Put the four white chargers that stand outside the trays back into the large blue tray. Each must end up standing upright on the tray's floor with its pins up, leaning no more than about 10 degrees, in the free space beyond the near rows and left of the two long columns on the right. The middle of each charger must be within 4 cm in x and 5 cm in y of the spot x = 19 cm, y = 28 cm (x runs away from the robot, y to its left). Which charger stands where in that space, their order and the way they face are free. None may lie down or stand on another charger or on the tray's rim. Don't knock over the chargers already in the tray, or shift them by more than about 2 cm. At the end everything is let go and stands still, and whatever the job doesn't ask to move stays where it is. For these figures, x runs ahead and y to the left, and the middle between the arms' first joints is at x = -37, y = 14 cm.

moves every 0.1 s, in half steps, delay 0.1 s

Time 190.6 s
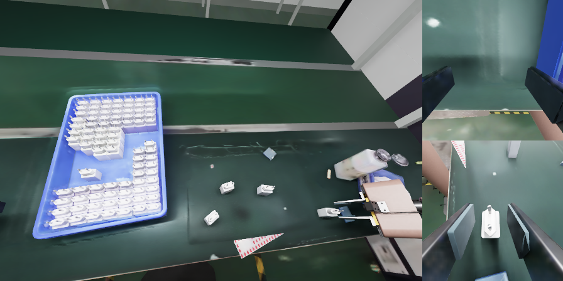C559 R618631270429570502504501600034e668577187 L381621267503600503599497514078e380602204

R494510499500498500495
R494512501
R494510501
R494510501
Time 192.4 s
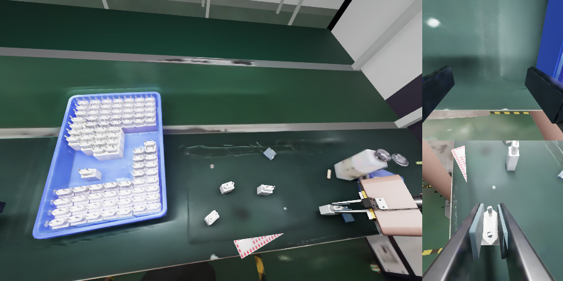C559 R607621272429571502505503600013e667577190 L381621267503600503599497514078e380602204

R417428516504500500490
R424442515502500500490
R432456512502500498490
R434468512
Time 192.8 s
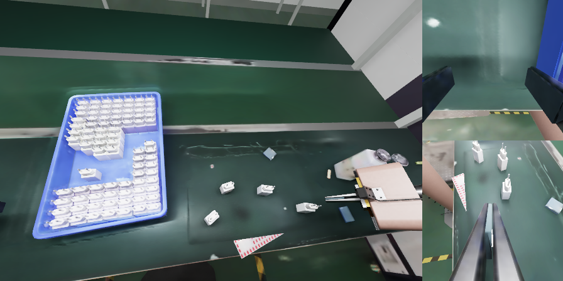C559 R592609275430571504507502600000e664580197 L381621267503600503599497514078e380602204

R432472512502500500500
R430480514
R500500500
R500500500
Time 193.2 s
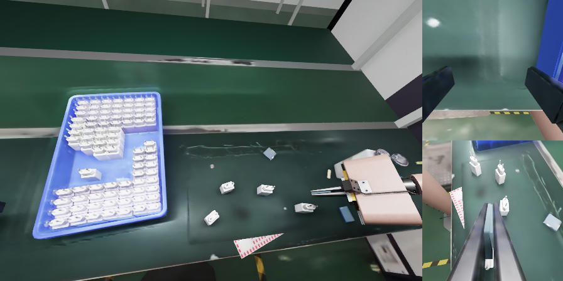C559 R582605277429570504506500600000e661582203 L381621267503600503599497514078e380602204

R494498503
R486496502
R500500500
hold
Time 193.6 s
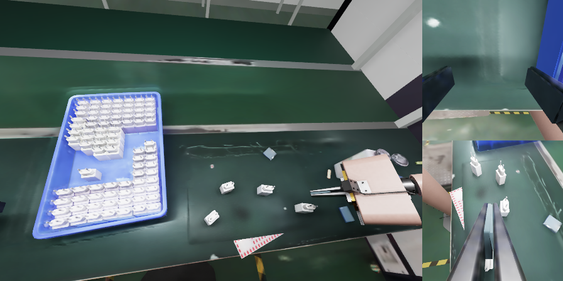C559 R581605277430571504507501600000e661582202 L381621267503600503599497514078e380602204

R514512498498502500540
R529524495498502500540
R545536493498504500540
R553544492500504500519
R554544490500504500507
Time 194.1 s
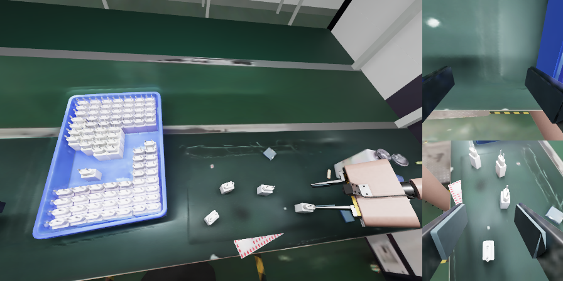C559 R589612276430571505508501600056e663582197 L381621267503600503599497514078e380602204

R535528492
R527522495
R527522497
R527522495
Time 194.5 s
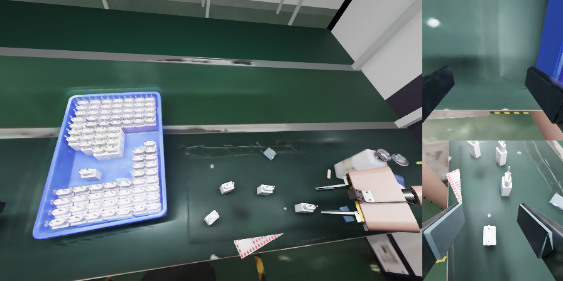C559 R596618275430571506509501600057e665581192 L381621267503600503599497514078e380602204

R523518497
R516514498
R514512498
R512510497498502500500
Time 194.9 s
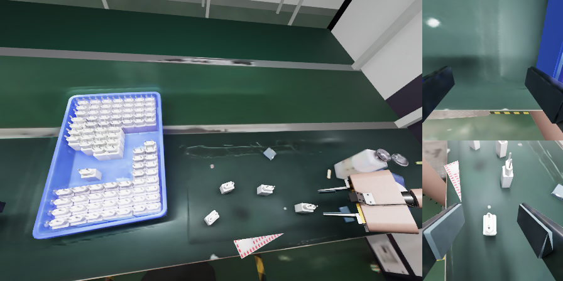C559 R599621274430571506509501600057e666580190 L381621267503600503599497514078e380602204

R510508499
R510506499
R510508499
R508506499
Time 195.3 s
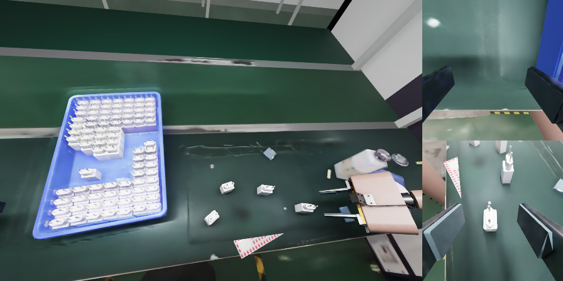C559 R601623274430571506510502600057e666580189 L381621267503600503599497514078e380602204

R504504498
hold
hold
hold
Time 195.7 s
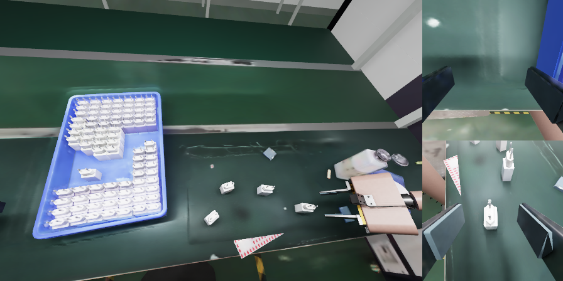C559 R602623273430571506510502599057e666580189 L381621267503600503599497514078e380602204

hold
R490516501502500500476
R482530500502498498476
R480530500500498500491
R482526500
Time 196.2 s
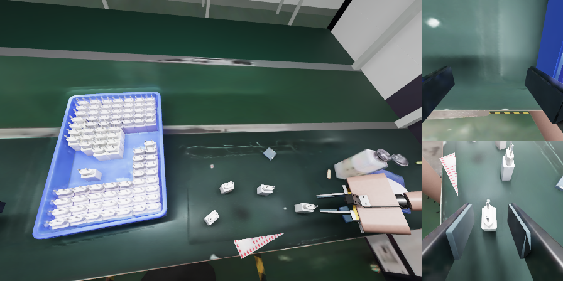C559 R599627274430571506509501600035e665582189 L381621267503600503599497514078e380602204

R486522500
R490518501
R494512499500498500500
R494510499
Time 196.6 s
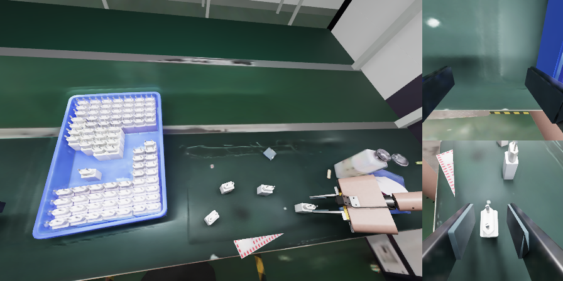C559 R597630274430571506509501600034e663584189 L381621267503600503599497514078e380602204

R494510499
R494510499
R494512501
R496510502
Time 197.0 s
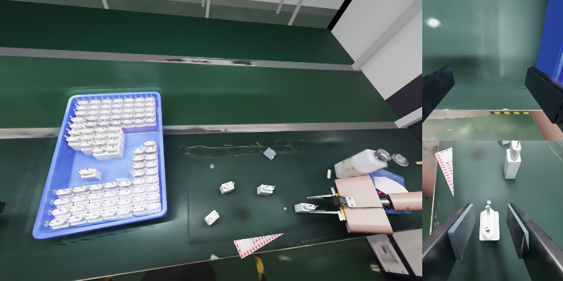C559 R596632274430571505508501600034e662585189 L381621267503600503599497514078e380602204

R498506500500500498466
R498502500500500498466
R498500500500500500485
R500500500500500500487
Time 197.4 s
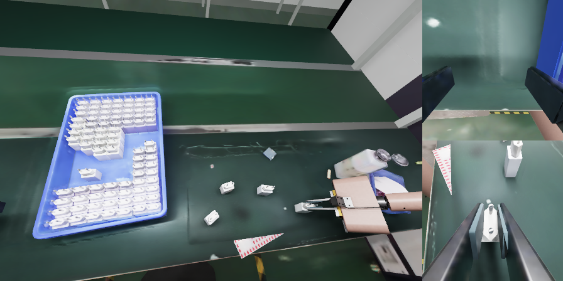C559 R596633274430571505508501600013e662585190 L381621267503600503599497514078e380602204

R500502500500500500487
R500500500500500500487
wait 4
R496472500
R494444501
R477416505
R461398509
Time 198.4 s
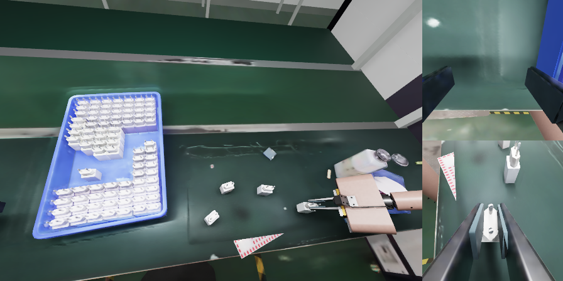C559 R594624274431572505509502600013e663584192 L381621267503600503599497514078e380602204

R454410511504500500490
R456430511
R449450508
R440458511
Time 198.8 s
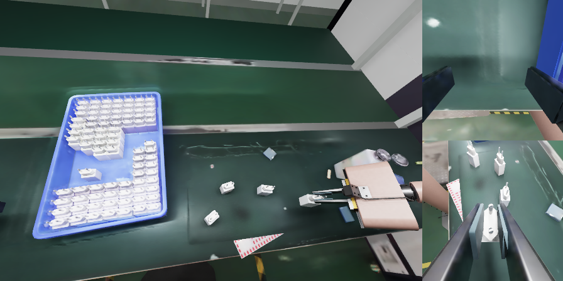C559 R584609276430571507510501599013e661583199 L381621267503600503599497514078e380602204

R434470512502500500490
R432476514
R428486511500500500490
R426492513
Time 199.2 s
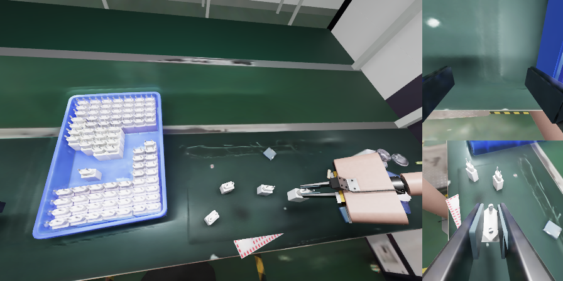C559 R571604279430571507511501599013e655586207 L381621267503600503599497514078e380602204

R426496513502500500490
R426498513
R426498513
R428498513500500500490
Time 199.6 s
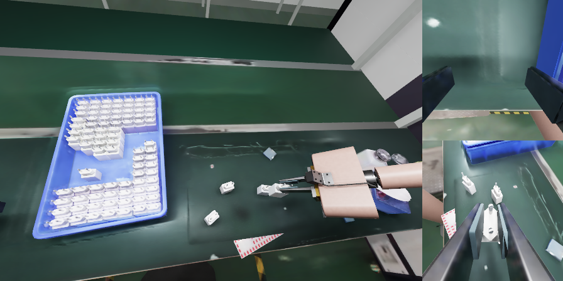C559 R556604282431572508512501599013e647590215 L381621267503600503599497514078e380602204

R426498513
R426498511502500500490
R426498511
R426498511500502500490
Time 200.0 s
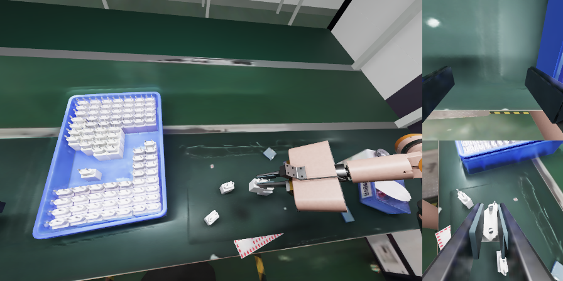C559 R541604284431572508512500599013e637593223 L381621267503600503599497514078e380602204

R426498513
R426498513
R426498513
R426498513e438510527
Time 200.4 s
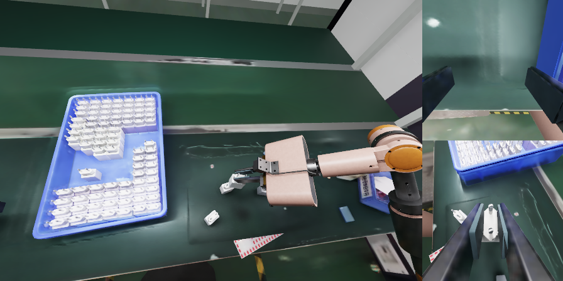C559 R527604287431572509513501599013e626594230 L381621267503600503599497514078e380602204

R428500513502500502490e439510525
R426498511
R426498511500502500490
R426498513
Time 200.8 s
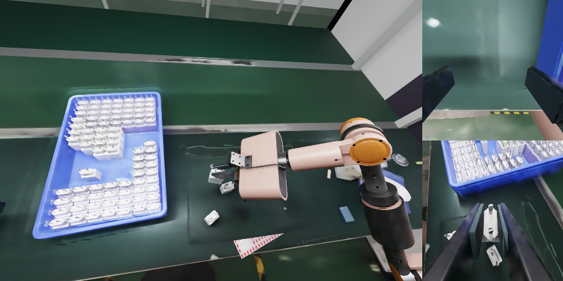C559 R512604290431571510515500599013e614595235 L381621267503600503599497514078e380602204

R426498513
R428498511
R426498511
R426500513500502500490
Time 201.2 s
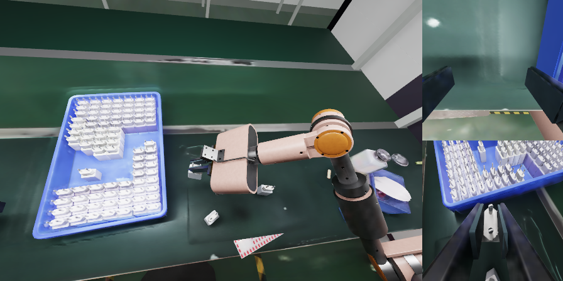C559 R498604293431571510515500599013e603594240 L381621267503600503599497514078e380602204

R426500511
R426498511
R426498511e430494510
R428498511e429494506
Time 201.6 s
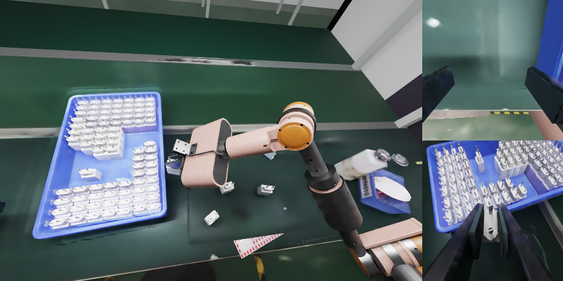C559 R483604295431572511516500599013e591592244 L381621267503600503599497514078e380602204

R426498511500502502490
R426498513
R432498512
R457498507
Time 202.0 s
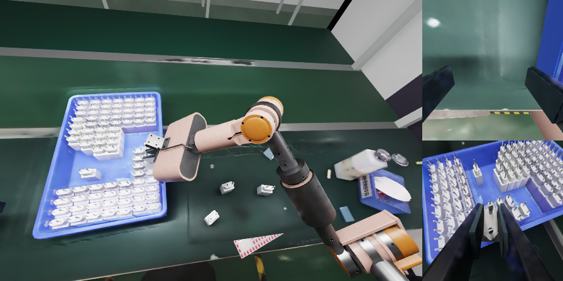C559 R469604298431571512517500599013e579589245 L381621267503600503599497514078e380602204

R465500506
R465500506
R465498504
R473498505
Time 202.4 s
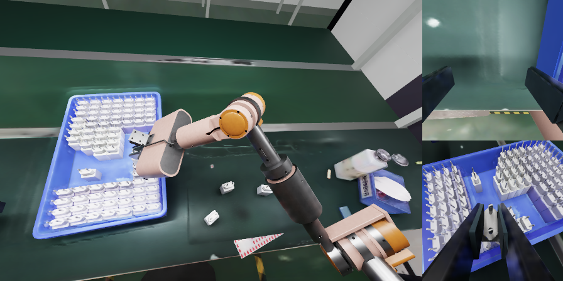C559 R462604299431571512517500599013e573587246 L381621267503600503599497514078e380602204

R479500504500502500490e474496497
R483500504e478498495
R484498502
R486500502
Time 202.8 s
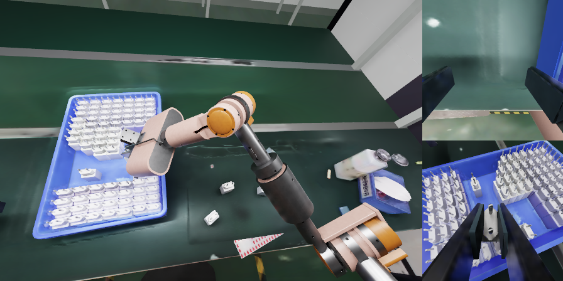C559 R458604300431571512518500598013e569586246 L381621267503600503599497514078e380602204

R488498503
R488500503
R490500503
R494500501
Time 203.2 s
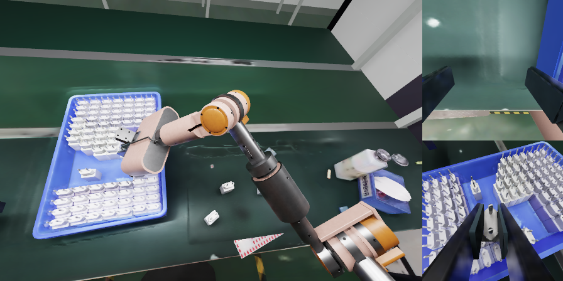C559 R456604300431571512518500598013e567585246 L381621267503600503599497514078e380602204

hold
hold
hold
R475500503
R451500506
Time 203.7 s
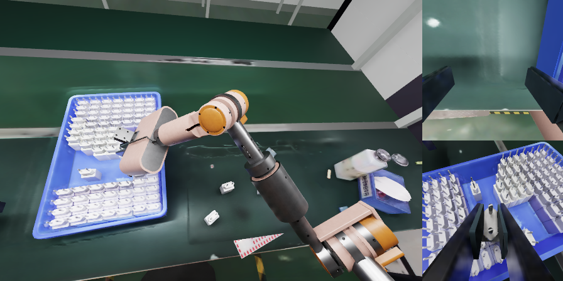C559 R454604301431571513518500598013e565584246 L381621267503600503599497514078e380602204

R433500506
R428502510
R427502507498500498490
R435512506
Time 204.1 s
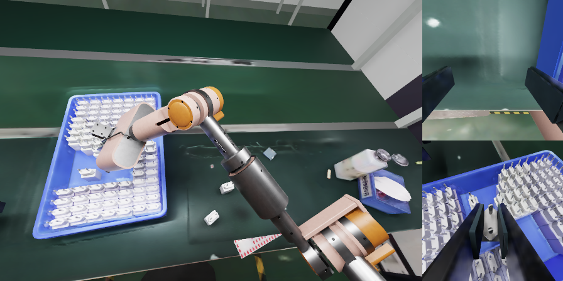C559 R440605303431571512518501598013e555578246 L381621267503600503599497514078e380602204

R439520505
R466548502
R488562501
R500558498
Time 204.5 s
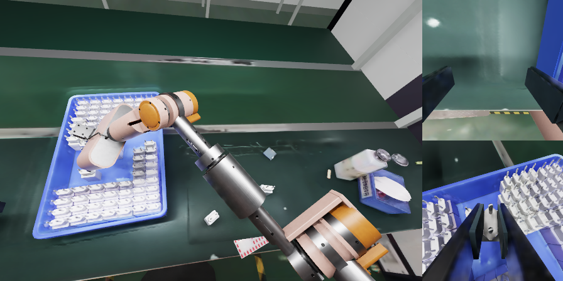C559 R432613304431572513518500598013e548574245 L381621267503600503599497514078e380602204

R500548498
R500540498
R500536498
R500528500
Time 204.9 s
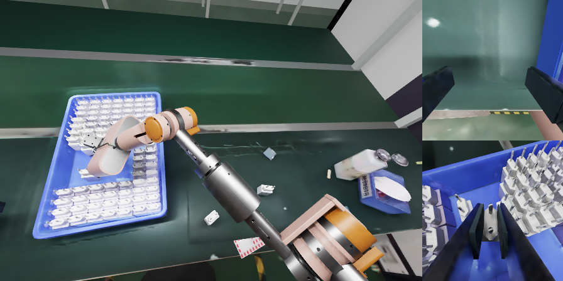C559 R432621304431572512518500598013e548576244 L381621267503600503599497514078e380602204

R502524500
R500520500
R500516498
R500508498
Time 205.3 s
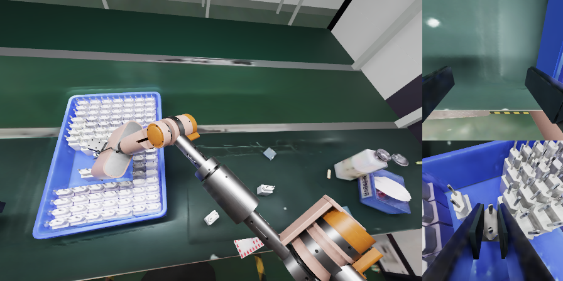C559 R432625303432572512518500598013e548577244 L381621267503600503599497514078e380602204

R500506500
R500510500
R500514500
R500512500
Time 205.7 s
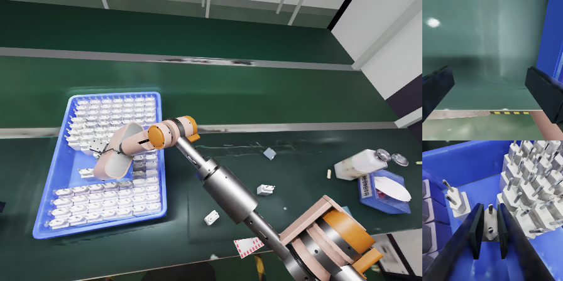C559 R432627304431572512518500598013e549577244 L381621267503600503599497514078e380602204

R500506500500500500514
R500502500500500500509
hold
hold
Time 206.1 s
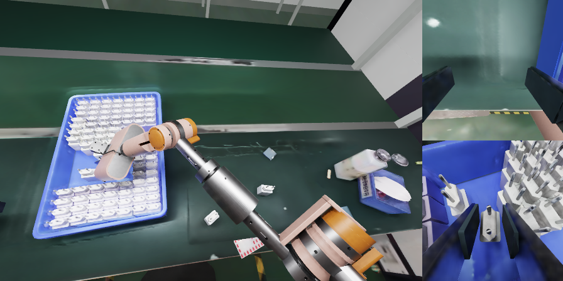C559 R432628304431572512518500598023e549577244 L381621267503600503599497514078e380602204

hold
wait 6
R500458500
R502416500
R523420493502492500500
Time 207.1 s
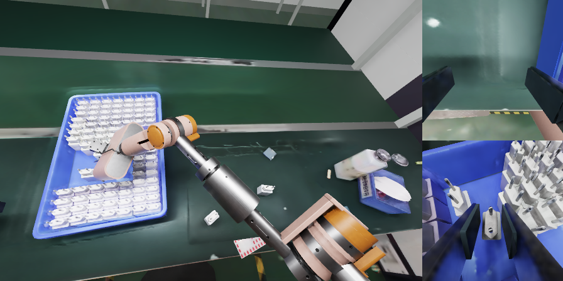C559 R432620303431572512518501598022e551577246 L381621267503600503599497514078e380602204

R546448483502486500500
R563480479500484500500
R567496476500482498500
R569504476500484498500
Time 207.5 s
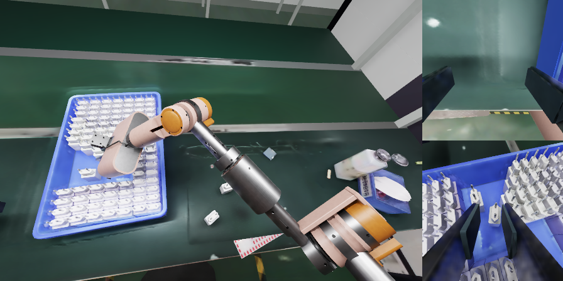C559 R443614299431572505506500600022e560578249 L381621267503600503599497514078e380602204

R569504476500484500509e549534492
R572504474500484500509e546534489
R570502474498484500500
R570504474498482498511
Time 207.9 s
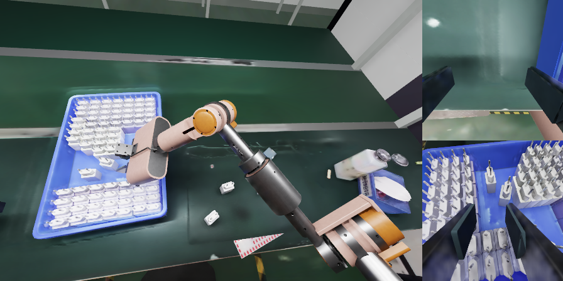C559 R457614294431573496494500600031e570584248 L381621267503600503599497514078e380602204

R569504476500482498511
R569504476500484500500
R570506474500484500510
R570506474500482500510e536522486
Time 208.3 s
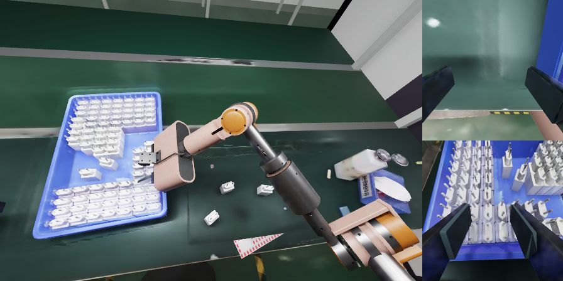C559 R471615288433573487481500598049e580587247 L381621267503600503599497514078e380602204

R569506476498482498500e530520485
R568506474498484498506
R570510474500484500506
R570510474500484500500
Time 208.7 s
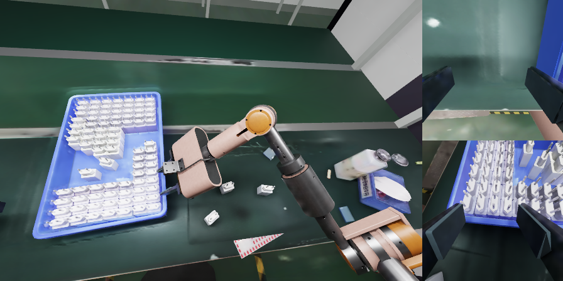C559 R485616282436574478468500595057e587590245 L381621267503600503599497514078e380602204

R569512476498484498500
R569512476500484498500
R569512476500484498500e532514484
R570514474500482498500e530514483
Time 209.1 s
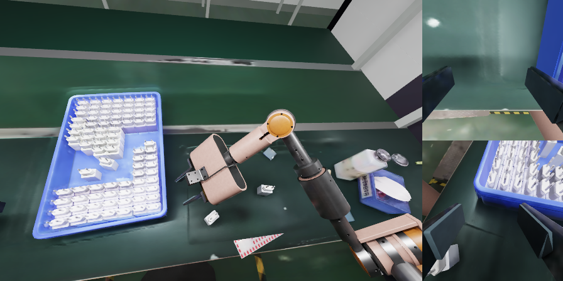C559 R499619277440574470456500590057e596592243 L381621267503600503599497514078e380602204

R568512474498484500500
R563512477498486500500
R540508487500490500500
R532506488500492498500
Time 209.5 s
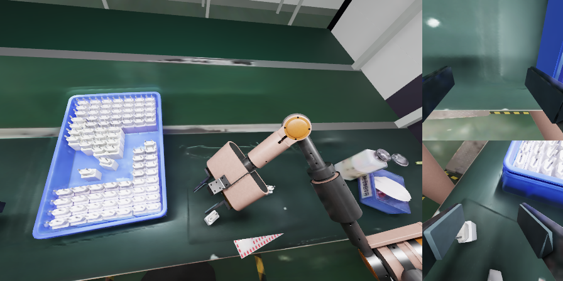C559 R511621273443574464447501585057e602594241 L381621267503600503599497514078e380602204

R534506486500492498500
R532506488500492500500
R525506491
R521504492498496500500
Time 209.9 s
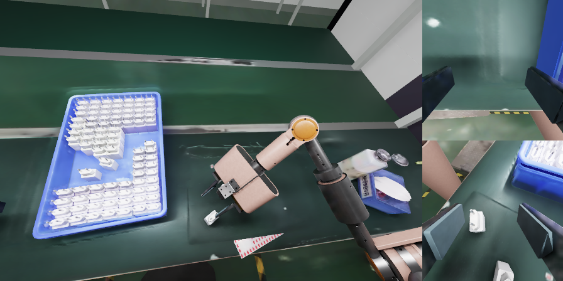C559 R516622271445574461443500582057e605594240 L381621267503600503599497514078e380602204

R517504492500496498500
R513502493500496498500
R513502495
R513504495500496500500
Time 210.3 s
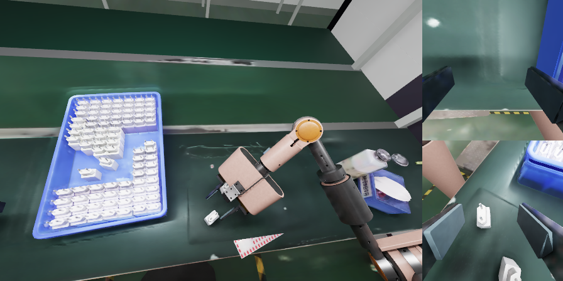C559 R519622270447575460440501580057e607594239 L381621267503600503599497514078e380602204

R513504495
R511502495
R506500497
hold
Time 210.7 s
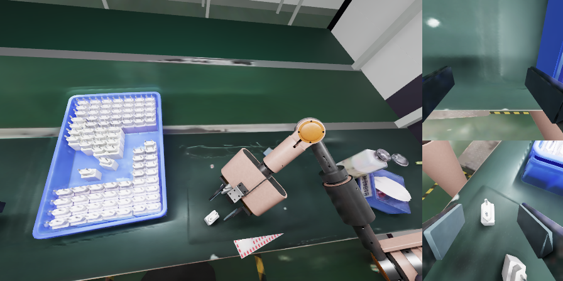C559 R521623269448575459439501579057e608594239 L381621267503600503599497514078e380602204

hold
hold
R493520491500498500476
R486534482500496500476
R484534480498496500491
